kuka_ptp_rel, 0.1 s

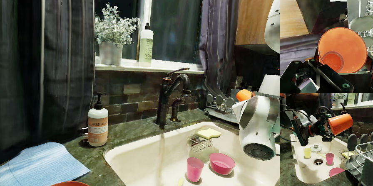R joints 9 17 4 -159 -104 74 94, 398 -188 160, 43 -86 26, 24 -17 -95, 74. Camera 122 615 287, 81 -56 -18, -55 -83 8

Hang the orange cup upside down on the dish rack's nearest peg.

PTP_REL {A1 -0.01, A2 1.28, A3 -0.48, A4 1.19, A5 0.52, A6 -1.67, A7 4.28}
GRIP(34.2)
